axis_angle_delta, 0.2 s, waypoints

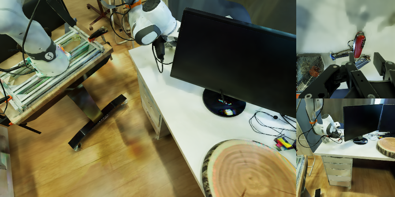R 513 -436 79, 45 -36 -82, 62 78 0, 38. Camera -67 -695 733, 33 31 -89, 67 -74 -1

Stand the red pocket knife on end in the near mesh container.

position: 1.2 -0.5 -2.8; rotation: 0.00 0.00 -1.00 0.4; gripper: 3.8
